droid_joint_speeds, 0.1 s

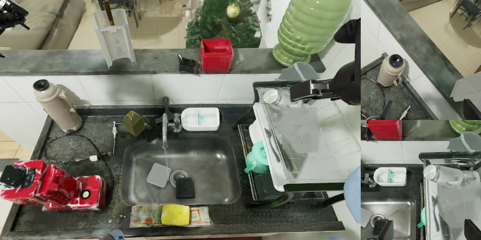R joints -73 -53 -112 -77 81 15, 373 -339 547, 49 -2 -87, -1 -100 2, 88. L joints -62 -74 -102 -57 83 -29, 531 363 585, 60 18 -78, 68 -63 37, 87. Camera 83 -30 901, 55 -2 -84, -3 -100 1

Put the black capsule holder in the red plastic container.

[0.00, 0.00, 0.00, 0.00, 0.00, 0.00, 0.00, 0.43, 0.55, -0.26, -0.72, -0.31, -0.36, 0.00]
